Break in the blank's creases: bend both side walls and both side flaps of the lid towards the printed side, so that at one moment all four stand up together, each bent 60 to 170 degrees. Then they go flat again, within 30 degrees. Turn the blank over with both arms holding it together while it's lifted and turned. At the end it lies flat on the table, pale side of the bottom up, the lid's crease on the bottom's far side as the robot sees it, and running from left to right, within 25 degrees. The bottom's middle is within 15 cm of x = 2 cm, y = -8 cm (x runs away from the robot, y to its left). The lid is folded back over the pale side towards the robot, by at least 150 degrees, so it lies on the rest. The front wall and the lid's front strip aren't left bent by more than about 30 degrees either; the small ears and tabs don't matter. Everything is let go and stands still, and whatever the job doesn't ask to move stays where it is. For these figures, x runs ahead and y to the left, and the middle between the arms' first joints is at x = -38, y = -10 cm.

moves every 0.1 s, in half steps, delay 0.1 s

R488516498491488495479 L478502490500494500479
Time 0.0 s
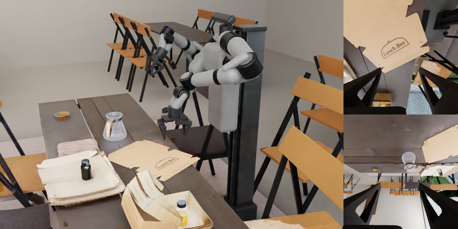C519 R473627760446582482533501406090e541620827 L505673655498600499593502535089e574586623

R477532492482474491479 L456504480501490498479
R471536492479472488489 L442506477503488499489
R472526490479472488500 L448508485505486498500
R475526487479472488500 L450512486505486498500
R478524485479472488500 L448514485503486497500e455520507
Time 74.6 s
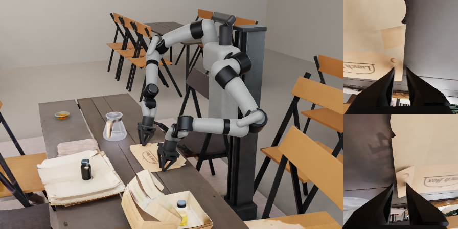C519 R468700699478596480537489408028e487593774 L493702640472596499538510408027e586644635

R499504502
hold
hold
hold
hold
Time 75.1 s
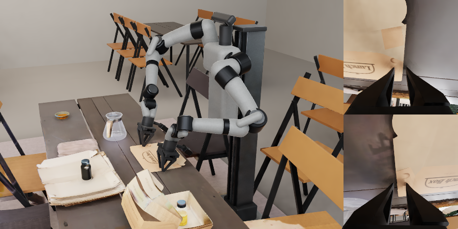C519 R468701699478596480537490408028e487591774 L493702640472596499538510408027e587643634

hold
R500470500 L503472499
R500440500 L503442499
R500412511500500500513 L508414484497500501513
R492406527499500502513 L512404473495502502513
R491404535499500502521e529442560 L524408470494502500521
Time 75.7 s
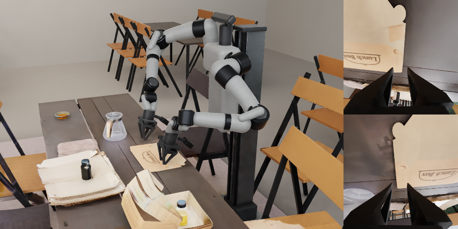C519 R469688701479596480538489408040e489585778 L494688638471596500539512409038e588637630

R492404533499500502515e533450561 L527414478496502499515
R495440519499502502508 L521454489498502499508
R497476509 L513492500
R502494501 L509508510
R504494495 L502500507e499492496
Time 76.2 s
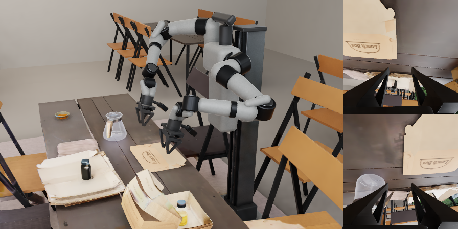C519 R467677706478596481537490408054e494577786 L497677633471596499539511409052e591627625

R504494495 L500498506
R503494497 L502498507
R501494496 L501498504
R499496496
hold
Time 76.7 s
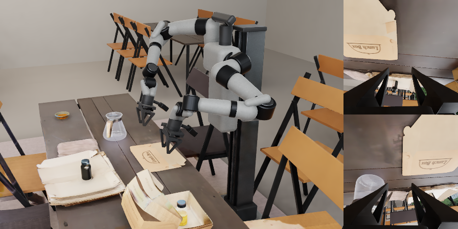C519 R467676706478596480537489408054e494577786 L497677634471596499538510408052e591627625

hold
hold
hold
hold
hold
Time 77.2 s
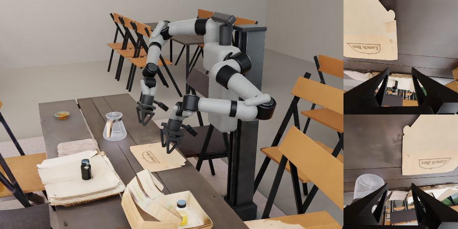C519 R468676706478596480537489408054e494577786 L497677634471596499538510408052e591627625

hold
hold
hold
hold
hold
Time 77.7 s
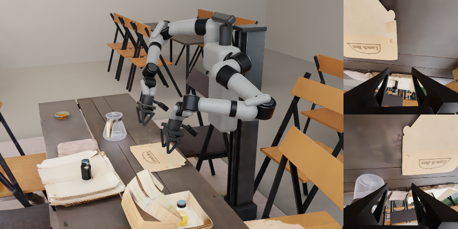C519 R468676706478596480537489408054e494577786 L497677634471596499538510408052e591627625

hold
hold
hold
hold
hold
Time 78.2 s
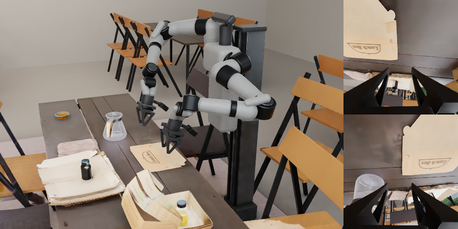C519 R468676706478596480537489408054e494577786 L497677634471596499538510408052e591627625

done
